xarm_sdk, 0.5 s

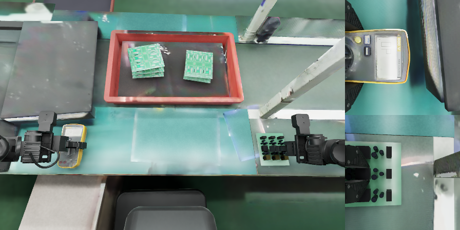R 323 -498 27, 17 1 -98, 1 -100 0, 22. L 328 386 26, 14 0 -99, 1 -100 0, 86. Camera 165 7 869, 35 -5 -94, 0 -100 5
right.set_servo_cartesian([323.1, -497.6, 27.3, -179.7, -10.0, 0.5])
right.set_gripper_position(174)
left.set_servo_cartesian([327.9, 385.9, 25.9, 180.0, -8.1, 0.4])
left.set_gripper_position(676)

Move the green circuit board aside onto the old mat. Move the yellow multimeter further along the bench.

right.set_servo_cartesian([322.9, -497.4, 22.5, -179.7, -10.1, 0.0])
right.set_gripper_position(294)
left.set_servo_cartesian([327.9, 386.8, 22.0, 180.0, -8.0, 0.6])
left.set_gripper_position(850)
